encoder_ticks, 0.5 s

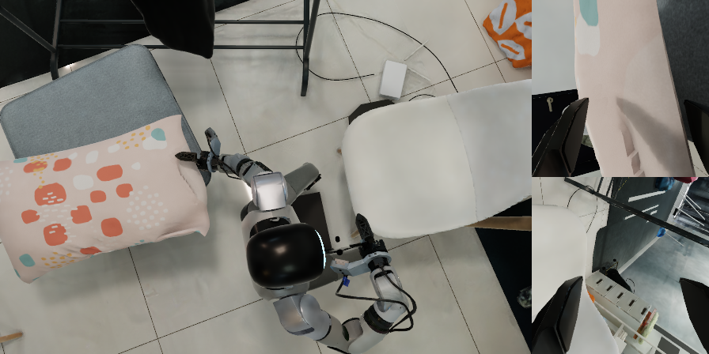R joints -50 -41 22 -14 -8 -53 70, 213 18 780, 0 84 -54, -25 53 81, 78. L joints -4 12 134 62 72 23 39, -233 345 497, -89 35 -29, 27 -11 -96, 77. Camera -34 14 1878, 3 16 -99, 98 -21 0
1483,1587,2298,1889,1952,1446,2841,78,2001,2184,3575,2753,2863,2304,2494,77

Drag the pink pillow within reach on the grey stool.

1483,1587,2298,1889,1952,1446,2841,78,2003,2185,3575,2753,2862,2305,2496,37
